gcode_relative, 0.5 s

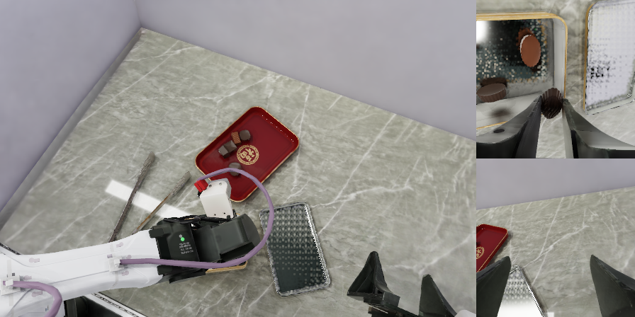R 308 -219 232, 100 5 0, 5 -98 -18, 89. L 250 49 76, 43 -7 -90, 48 -83 29, 25. Camera 167 -7 773, 36 17 -92, 41 -91 -1

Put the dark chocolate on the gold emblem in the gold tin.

T2 G91 G1 X1.3 Y1.6 Z-0.3 A-0.1 B-0.2 C0.2 S13.5
